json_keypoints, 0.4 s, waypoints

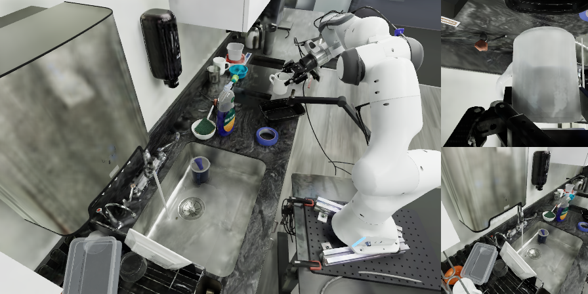R 273 -622 210, 80 37 -48, -43 90 -2, 71. Camera 422 471 867, 9 -68 -73, -99 -14 0
{"arm": {"points": [177.7, -666.6, 267.0, 293.1, -663.1, 210.8, 253.5, -580.9, 208.8]}}

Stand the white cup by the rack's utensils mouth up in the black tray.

{"arm": {"points": [161.8, -650.2, 245.8, 269.5, -630.1, 190.5, 248.6, -583.6, 190.3]}}
